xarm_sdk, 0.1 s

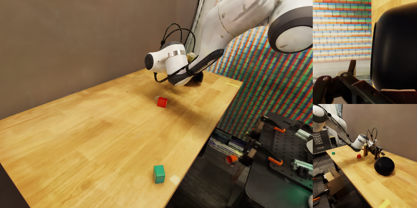R 677 -133 96, -8 -96 -25, 2 25 -97, 81. Camera 262 699 394, 50 -68 -53, -76 -65 11
arm.set_servo_cartesian([677.0, -132.8, 95.6, -104.5, 0.0, 175.1])
arm.set_gripper_position(827)

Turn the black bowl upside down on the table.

arm.set_servo_cartesian([673.3, -115.6, 62.7, -116.4, -0.2, 174.7])
arm.set_gripper_position(845)
